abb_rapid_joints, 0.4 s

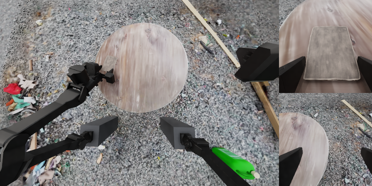R joints 0 81 109 -68 0 -1, 349 -330 298, 77 0 -63, 1 -100 1, 86. L joints -18 99 51 15 2 -2, 449 182 11, 79 -28 -54, -31 -95 4, 72. Camera 225 -53 481, 14 5 -99, 0 -100 -5
T_ROB_R: MoveAbsJ [0.2,80.5,108.7,-67.6,-0.1,-0.7], vmax, fine, tool0;
T_ROB_R: g_MoveTo 85.6;
T_ROB_L: MoveAbsJ [-17.5,99.1,51.2,15.2,1.8,-1.7], vmax, fine, tool0;
T_ROB_L: g_MoveTo 72.0;

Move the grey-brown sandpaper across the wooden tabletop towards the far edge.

T_ROB_L: MoveAbsJ [-17.6,98.6,51.5,14.4,1.7,-1.6], vmax, fine, tool0;
T_ROB_L: g_MoveTo 84.3;
